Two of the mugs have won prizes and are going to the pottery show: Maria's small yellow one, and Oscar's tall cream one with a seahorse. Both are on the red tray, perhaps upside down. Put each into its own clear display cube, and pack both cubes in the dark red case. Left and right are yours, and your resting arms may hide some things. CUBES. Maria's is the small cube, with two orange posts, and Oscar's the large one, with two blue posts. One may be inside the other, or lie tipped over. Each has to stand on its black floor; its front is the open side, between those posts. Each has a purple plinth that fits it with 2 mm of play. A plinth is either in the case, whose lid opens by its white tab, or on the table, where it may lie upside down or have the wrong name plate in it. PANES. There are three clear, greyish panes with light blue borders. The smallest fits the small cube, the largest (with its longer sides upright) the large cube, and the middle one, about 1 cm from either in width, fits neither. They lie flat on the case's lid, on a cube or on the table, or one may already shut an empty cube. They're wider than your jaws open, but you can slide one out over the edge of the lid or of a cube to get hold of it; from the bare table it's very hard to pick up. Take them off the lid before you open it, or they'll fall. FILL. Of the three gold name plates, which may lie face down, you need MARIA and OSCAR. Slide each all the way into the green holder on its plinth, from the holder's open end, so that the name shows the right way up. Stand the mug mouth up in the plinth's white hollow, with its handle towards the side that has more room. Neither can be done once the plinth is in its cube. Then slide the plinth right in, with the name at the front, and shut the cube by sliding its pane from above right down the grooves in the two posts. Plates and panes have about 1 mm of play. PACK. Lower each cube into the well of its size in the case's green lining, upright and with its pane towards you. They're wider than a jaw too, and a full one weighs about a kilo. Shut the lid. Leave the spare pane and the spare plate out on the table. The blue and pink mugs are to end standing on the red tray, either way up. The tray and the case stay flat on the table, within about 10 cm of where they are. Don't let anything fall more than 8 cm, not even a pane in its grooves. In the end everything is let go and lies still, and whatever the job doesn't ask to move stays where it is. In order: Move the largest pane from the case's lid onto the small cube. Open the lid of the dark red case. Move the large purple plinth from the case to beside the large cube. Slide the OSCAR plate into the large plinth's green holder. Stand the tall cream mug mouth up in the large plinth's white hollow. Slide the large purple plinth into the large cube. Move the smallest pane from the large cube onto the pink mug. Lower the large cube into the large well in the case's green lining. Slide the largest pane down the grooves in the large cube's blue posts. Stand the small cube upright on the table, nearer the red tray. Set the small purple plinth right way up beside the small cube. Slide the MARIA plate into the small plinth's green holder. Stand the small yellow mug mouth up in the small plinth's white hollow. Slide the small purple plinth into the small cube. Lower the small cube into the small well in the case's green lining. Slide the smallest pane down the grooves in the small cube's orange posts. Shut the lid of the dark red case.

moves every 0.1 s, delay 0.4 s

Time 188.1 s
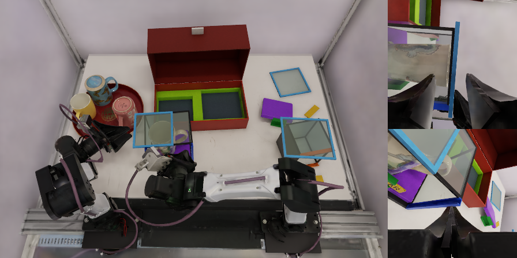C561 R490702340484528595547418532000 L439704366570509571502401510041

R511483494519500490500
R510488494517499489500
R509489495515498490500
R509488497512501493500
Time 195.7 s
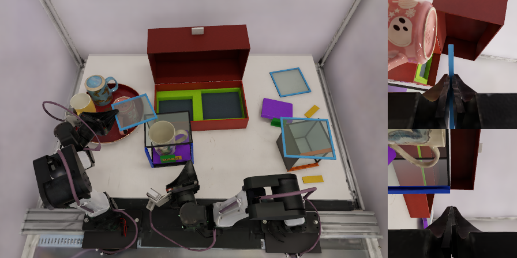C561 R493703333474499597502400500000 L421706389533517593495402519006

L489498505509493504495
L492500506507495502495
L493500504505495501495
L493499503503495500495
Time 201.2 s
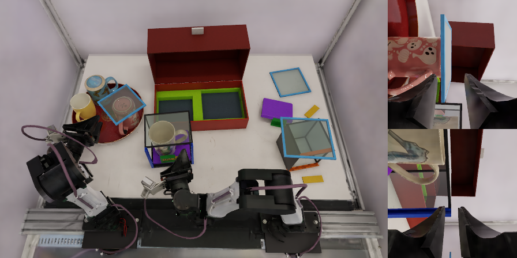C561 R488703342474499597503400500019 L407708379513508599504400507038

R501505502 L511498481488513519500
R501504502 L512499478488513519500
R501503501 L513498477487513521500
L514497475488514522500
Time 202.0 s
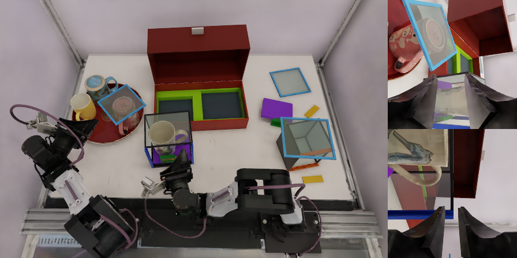C561 R487704343474500596501400500019 L412691367525521594556417503038

L513488467486517538500
L511488467486517540500
L509490469487516537500
L507491472487514534500
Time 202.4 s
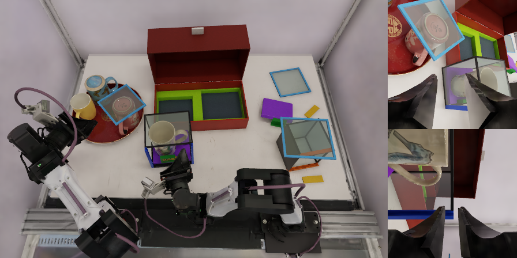C561 R487704343474500596501400500019 L414681361527534590583444497038

L503496480490511526500
L502498488492510521500
L499505492492505512500
L499509495492502505500
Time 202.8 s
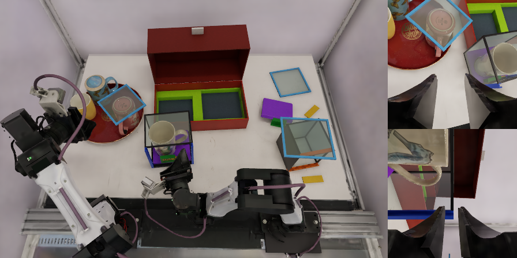C561 R487704343474500596501400500019 L418669355523547585597483483038

L498510496492500500500
L499510497493499498500
L500508497494500497500
L501507497494499497500
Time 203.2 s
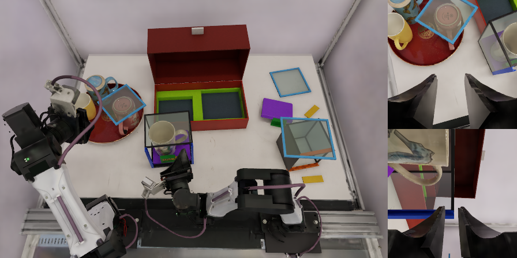C561 R487705343474500596501400500019 L419666352520552583597502475038

L501506498495500497500
L501504498496500498500
L502502499
L502500499
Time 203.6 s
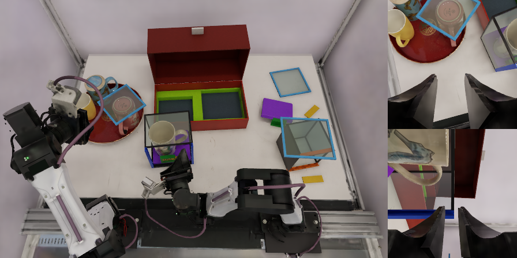C561 R487705343474500596501400500019 L418668352519555581597503475038

L501499500
hold
hold
hold
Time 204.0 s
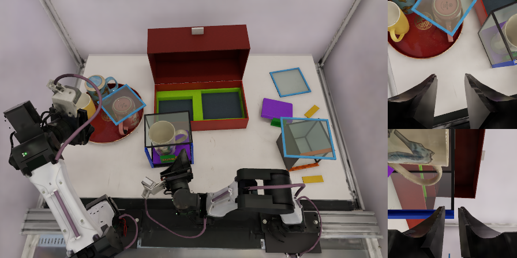C561 R487705343474500596501400500019 L418669352520558579597500475038

R497500507
R494500515499498499500
R493500521
R491500522
R489498519
R486496516500498503500
R485494515500498504500
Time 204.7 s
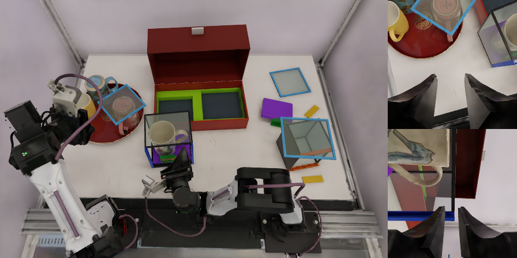C561 R488705345474500597499400500019 L418669352520558579597500475038

R485495517500498504500
R487495516500498504500
R487495515500499504500
R488495512500499503500
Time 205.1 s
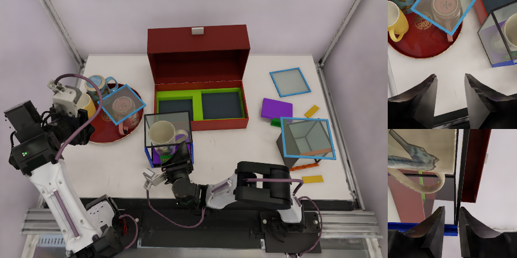C561 R487706351474502596496400501020 L418669352520558579597500475038

R489494511500499504500
R490493510500499504500
R491493511500499505500
R490492510500499505500
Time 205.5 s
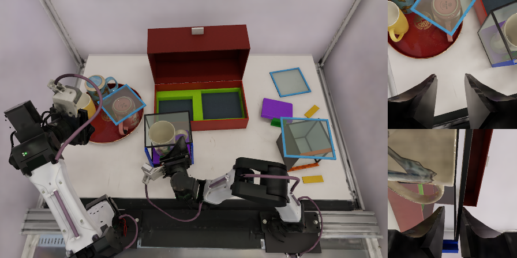C561 R486706356474501596497400501020 L418669352520558579597500475038

R491493507501499505500
R491492504501499505500
R491493502501499505500
R492492502500499505500
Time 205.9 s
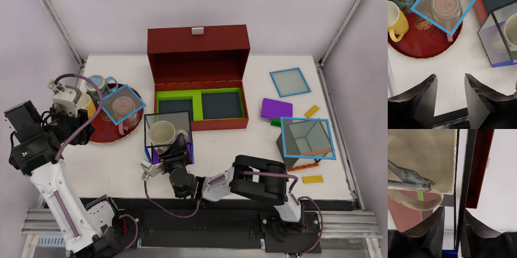C561 R485706359474502596497400501020 L418669352520558579597500475038

R492492502500499505500
R492493502500499505500
R493493501501500505500
R496496501500500504500
hold
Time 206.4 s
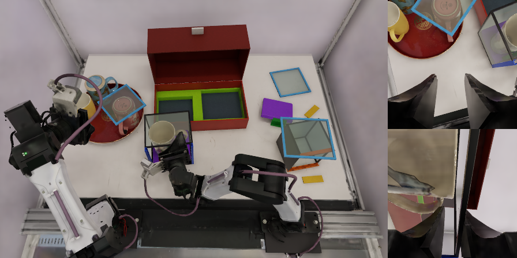C561 R485706360474502596497400501020 L418669352520557579597500475038

hold
R501498500
R501498500
R501498500
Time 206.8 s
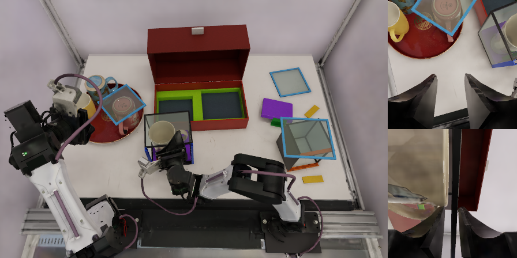C561 R483705360473501596500400501020 L418669352520557579597500475038

R501498500
R501498500
R501498500
R501498500
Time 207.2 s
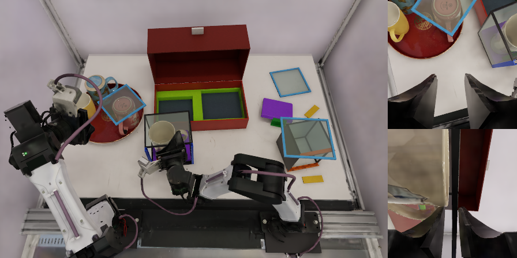C561 R483705360473501596501400501020 L418669352520557579597500475038

R500498500
R500498500
R501498500
R500498500
hold
R500498500
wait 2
R500498500501500500480
R500498500501500500480
R500498500500500500488
R500503499
R500503499
R500503499
R500503499
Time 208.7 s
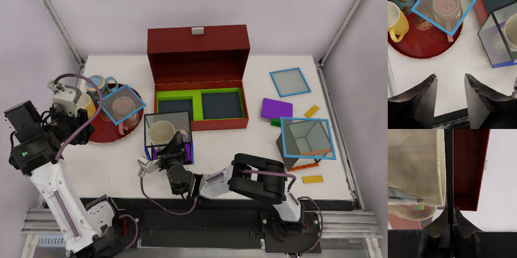C561 R483704360473500596501400500002 L418669352520557579597500475038

R500503499
R500503499
R500503499
R500503499
R500503499
R500503499
R500502499
R500502500
R500502500
R500502500
R500502500
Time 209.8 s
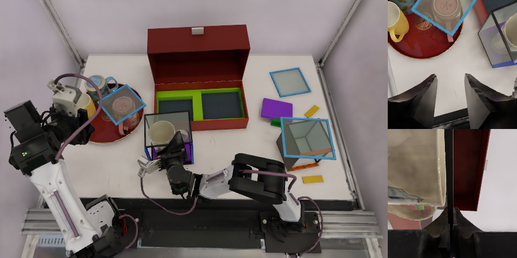C561 R483704360473500596501400500002 L418669352520557579597500475038

R500502500
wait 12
R502491500501500501498
R503480499501500502498
R504472499
R505464499
R506454499
R506445499503500502498
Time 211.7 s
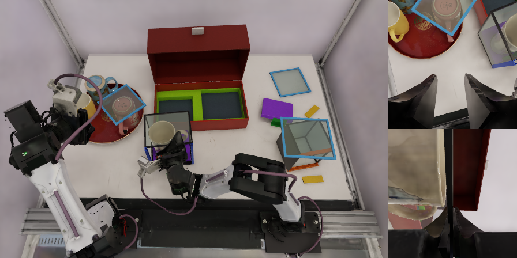C561 R483704360473500596501400501003 L418669352520557579597500475038

R507436499504500502498
R507428499506500503498
R506420500507500504499
R505423501508501506499
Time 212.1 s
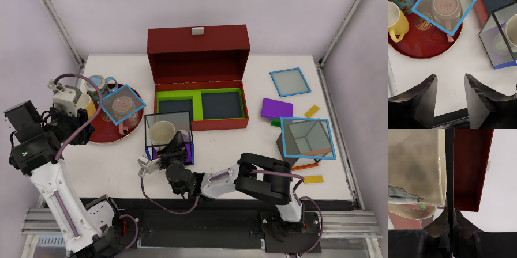C561 R484702360473505596500400505002 L418669352520557579597500475038

R504426501509502508499
R504418502510502511499
R503419502511503512499
R504420502511503513499
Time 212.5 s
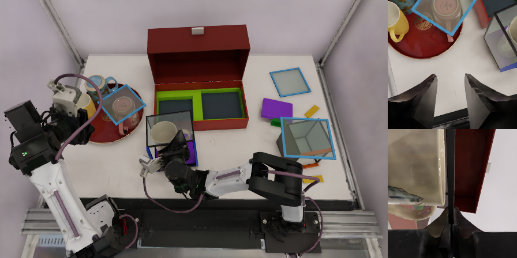C561 R485699359471511595493401509002 L418669352520557579597500475038

R504422502512503514499
R504423502512503515499
R504423502512503515499
R504423502512503515499
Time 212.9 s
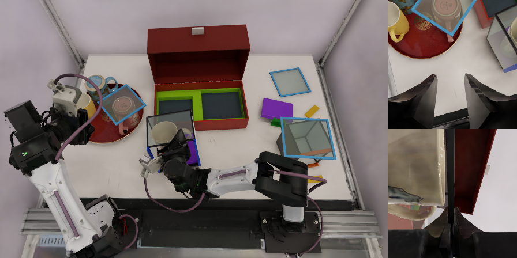C561 R485698359471513595489401510002 L418669352520557579597500475038

R504424502512503515499
R504428502511503516499
R506429502510503517499
R508435501509503515499
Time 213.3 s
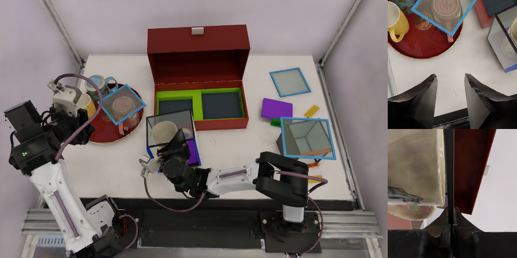C561 R485698359471513595488401510002 L418669352520557579597500475038

R505454501506502511499
R500475502504501507499
R496491502503499503499
R493499502502498501499
